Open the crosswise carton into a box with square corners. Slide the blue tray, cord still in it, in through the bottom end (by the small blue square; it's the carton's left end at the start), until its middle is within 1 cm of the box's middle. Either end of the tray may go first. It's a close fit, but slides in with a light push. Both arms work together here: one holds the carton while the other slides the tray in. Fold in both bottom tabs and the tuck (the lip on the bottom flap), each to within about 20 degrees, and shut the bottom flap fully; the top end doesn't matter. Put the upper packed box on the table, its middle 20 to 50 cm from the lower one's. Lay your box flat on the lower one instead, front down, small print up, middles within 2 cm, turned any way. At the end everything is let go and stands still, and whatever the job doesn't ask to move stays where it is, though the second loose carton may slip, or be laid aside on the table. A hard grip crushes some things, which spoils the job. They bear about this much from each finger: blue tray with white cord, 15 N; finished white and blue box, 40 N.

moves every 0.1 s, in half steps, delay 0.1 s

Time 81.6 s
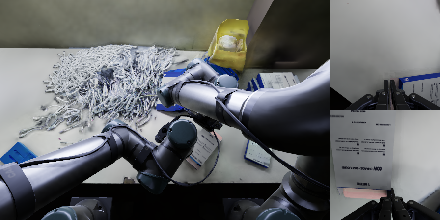C563 R544682322497600496423500564001 L513675286506600506568491573007

L489494488512500489493
R500500500498500501500 L487494485514500485493
L488494486514500488500
L490502490513500487500
R500502500498500501500 L493508493515498487500
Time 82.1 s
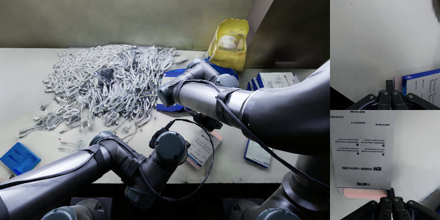C563 R544682322496600495423500564001 L511673284514598515567479571000

L494512495513498487500
R500502500 L495510496512500489500
L497510495509500492500
L498510497510500490500
L499510498510500490500
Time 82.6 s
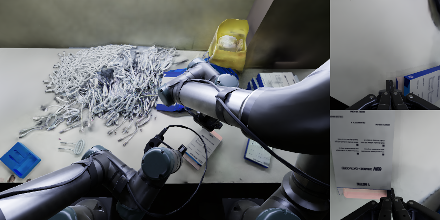C563 R544683322496600494423500564001 L510675283523594525564466569000

L500510500510500490500
L501510502509500492500
L500510500507500493500
L498508501505500494500
L500506500505500494500
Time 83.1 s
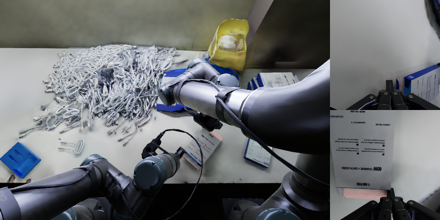C563 R544683322496600494423500564001 L511677283529590532562457566000

L500504500
L500506500505500497500
L499504503507500495500
L500506500507500493500
L500506500505500494500
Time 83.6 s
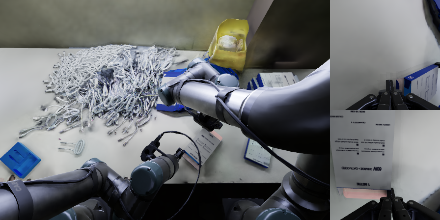C563 R544683322496600494423500564001 L511678284533587536560451564000

L501506502505500494500
L501506502507500495500
L501506502507500493500
L501506502507500493500
L500504500505500494500
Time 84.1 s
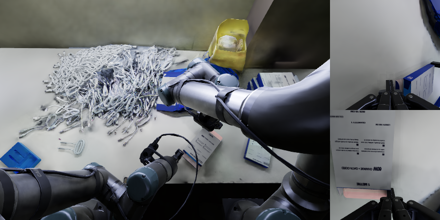C563 R544683322496600494423500564001 L511679284538583540557445561000

hold
hold
hold
hold
L506508501
L509516503500496500500
